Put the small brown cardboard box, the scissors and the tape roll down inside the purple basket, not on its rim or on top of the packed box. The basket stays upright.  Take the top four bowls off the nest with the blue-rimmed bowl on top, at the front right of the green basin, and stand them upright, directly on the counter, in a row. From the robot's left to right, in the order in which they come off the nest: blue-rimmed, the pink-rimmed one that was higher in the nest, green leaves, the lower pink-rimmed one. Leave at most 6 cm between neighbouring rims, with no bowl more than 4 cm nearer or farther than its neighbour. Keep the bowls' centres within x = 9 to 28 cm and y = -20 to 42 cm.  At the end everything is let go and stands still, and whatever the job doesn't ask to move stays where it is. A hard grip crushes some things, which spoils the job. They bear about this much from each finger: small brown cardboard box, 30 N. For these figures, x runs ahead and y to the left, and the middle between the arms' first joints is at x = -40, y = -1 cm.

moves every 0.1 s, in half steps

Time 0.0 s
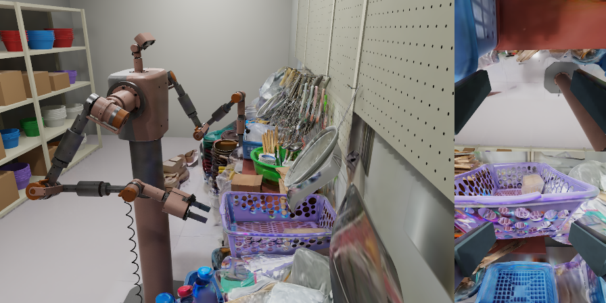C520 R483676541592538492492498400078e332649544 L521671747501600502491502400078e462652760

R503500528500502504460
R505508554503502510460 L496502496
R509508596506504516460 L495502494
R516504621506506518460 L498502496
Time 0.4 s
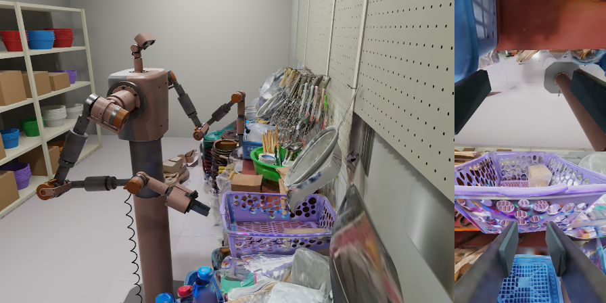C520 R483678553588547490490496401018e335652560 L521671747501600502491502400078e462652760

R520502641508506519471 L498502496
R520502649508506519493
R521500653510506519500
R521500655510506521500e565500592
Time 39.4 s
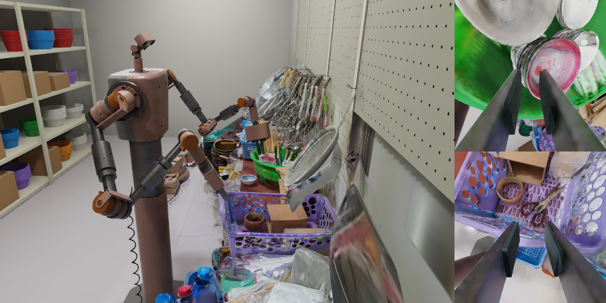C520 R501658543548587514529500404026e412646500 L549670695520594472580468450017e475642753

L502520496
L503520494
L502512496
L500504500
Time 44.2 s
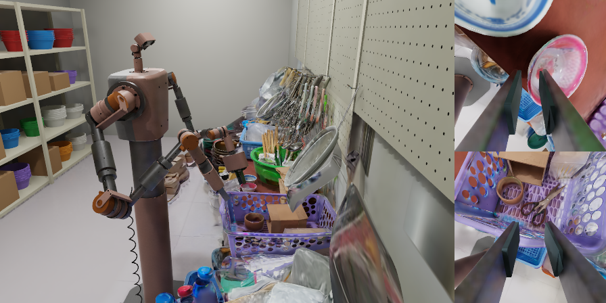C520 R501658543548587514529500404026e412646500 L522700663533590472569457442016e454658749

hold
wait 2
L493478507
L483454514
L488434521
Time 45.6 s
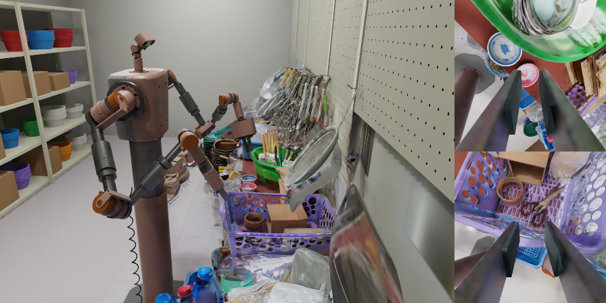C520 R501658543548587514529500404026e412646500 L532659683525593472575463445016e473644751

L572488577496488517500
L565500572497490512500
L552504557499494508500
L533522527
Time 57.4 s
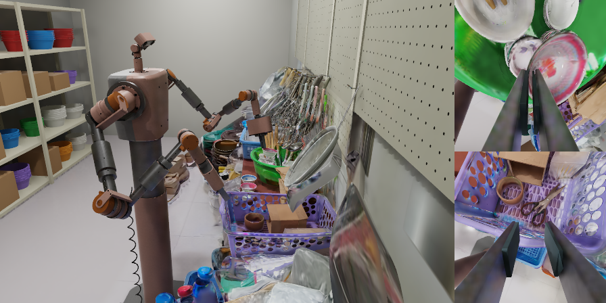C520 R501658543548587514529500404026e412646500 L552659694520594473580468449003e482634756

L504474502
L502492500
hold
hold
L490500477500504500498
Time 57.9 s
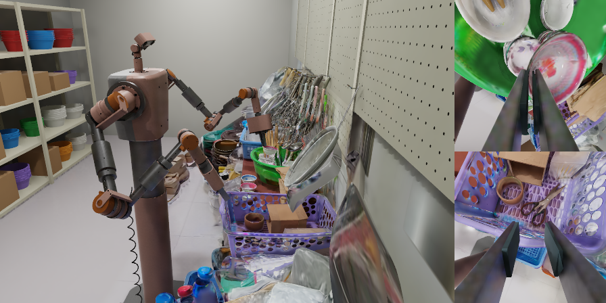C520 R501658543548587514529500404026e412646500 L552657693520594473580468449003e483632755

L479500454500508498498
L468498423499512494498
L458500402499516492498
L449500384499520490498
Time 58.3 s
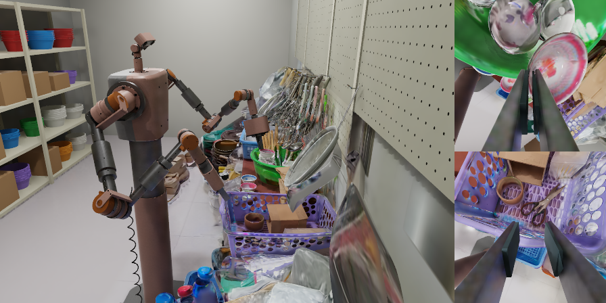C520 R501658543548587514529500404026e412646500 L545657677522593471574465443003e482634747

L446498379501522490498
L446506375501522490498
L446516375501522490498e500492454
L446538381499516492498e496496460
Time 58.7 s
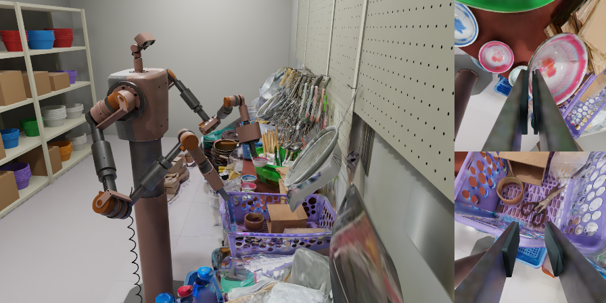C520 R501658543548587514529500404026e412646500 L535659652524592468562460433003e480634736

L449556390501512494498
L454572398502510496498
L454582400502510498498
L455584404502510498498
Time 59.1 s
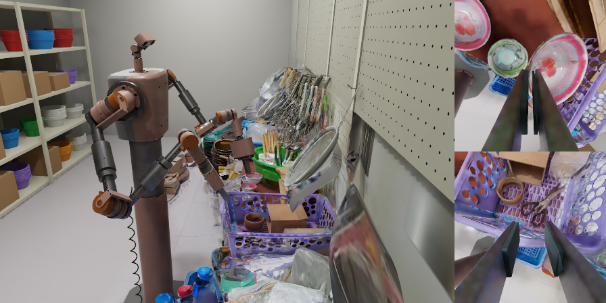C520 R501658543548587514529500404026e412646500 L526674631524591467556459428003e476637726

L457582406500510496498
L465576425500506496498
L470570443500506498498
L483564468
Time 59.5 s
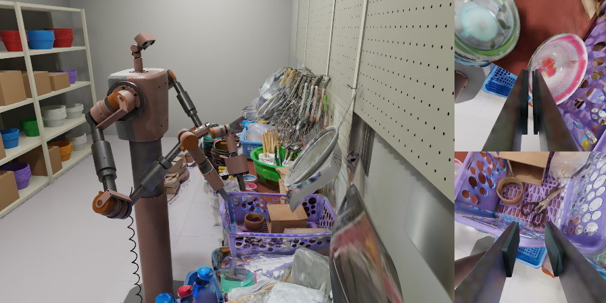C520 R501658543548587514529500404026e412646500 L520689617525590465552457426003e470639718

L492564485
L498554496
L498544500
L500532500
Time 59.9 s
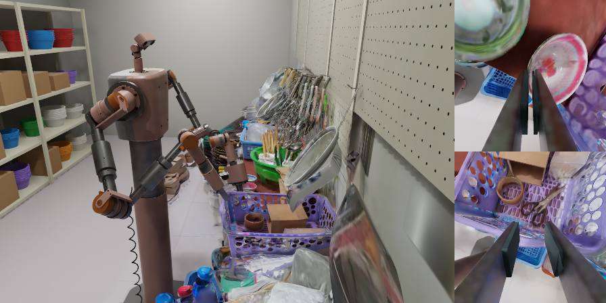C520 R501658543548587514529500404026e412646500 L519698616524590465551457426003e468641717

L500524502
L500512500
hold
hold
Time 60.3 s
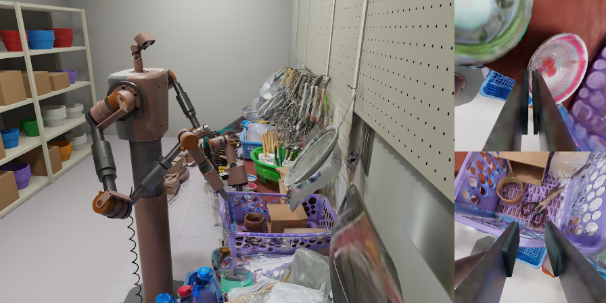C520 R501658543548587514529500404026e412646500 L519700615525590464551457426003e468641717

hold
hold
L500500502502500500514
L500500502502500500514
L500500500500500500506
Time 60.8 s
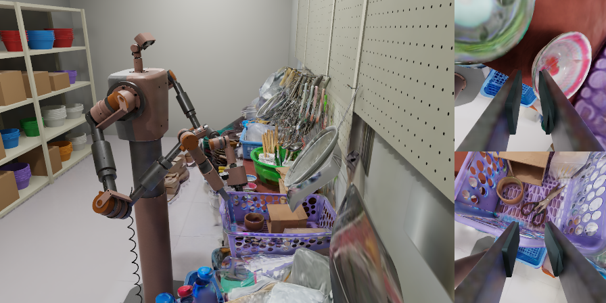C520 R501658543548587514529500404026e412646500 L519700615524590465551457425016e468641717

hold
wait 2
L495476509
L488454517
L482438524e489516515
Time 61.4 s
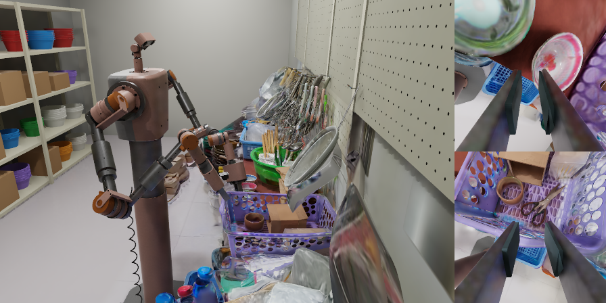C520 R501658543548587514529500404026e412646500 L517695618524591465551458425016e468642719

L481432530e487518515
L476430543
L471426555
L477442548
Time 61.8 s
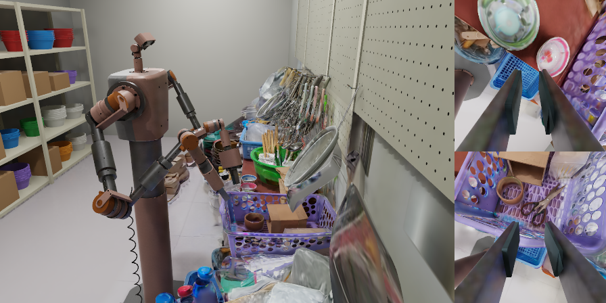C520 R501658543548587514529500404026e412646500 L512680626525590465551457425016e468644724

L483458536
L492478517
L498492504e494506499
Le491506495
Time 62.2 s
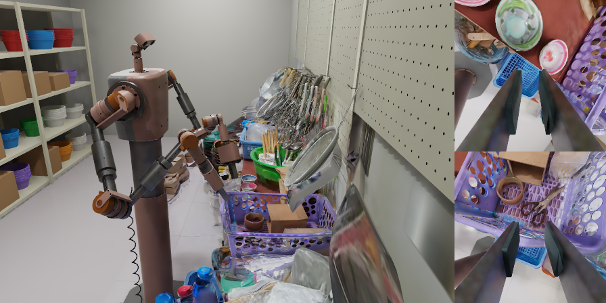C520 R501658543548587514529500404026e412646500 L511677630525590465551457425016e468645726

hold
hold
hold
hold
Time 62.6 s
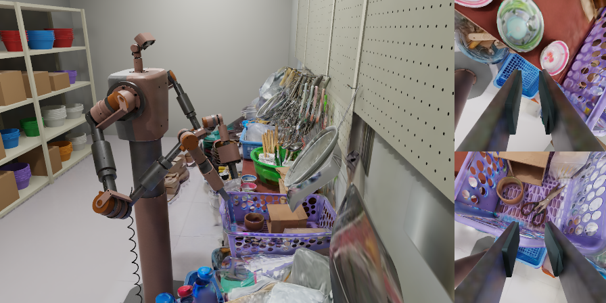C520 R501658543548587514529500404026e412646500 L511677631525591465551457425016e467646726

hold
hold
hold
hold
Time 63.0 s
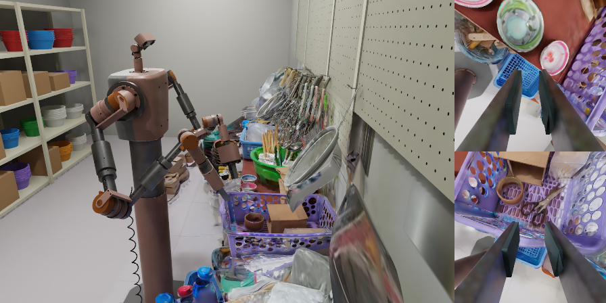C520 R501658543548587514529500404026e412646500 L511677631525591465551458425016e467646726

hold
hold
hold
hold
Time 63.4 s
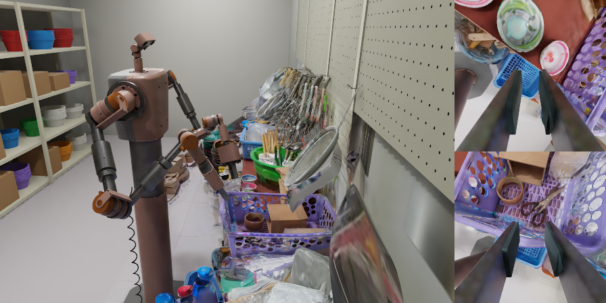C520 R501658543548587514529500404026e412646500 L511677631525591465551458425016e467646726

done
